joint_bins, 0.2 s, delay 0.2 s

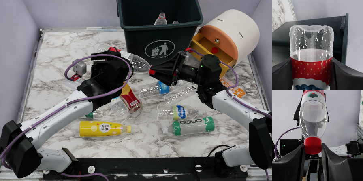R joints 21 79 43 36 -47 99, 293 -36 290, 37 93 0, -17 7 -98, 29. L joints -46 77 65 -20 -58 -106, 356 123 293, 92 28 -27, 32 -14 94, 53. Camera -168 36 974, 48 0 -87, -1 -100 0

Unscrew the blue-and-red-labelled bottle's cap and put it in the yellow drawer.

129 124 130 122 130 96 38 128 128 128 128 128 128 108
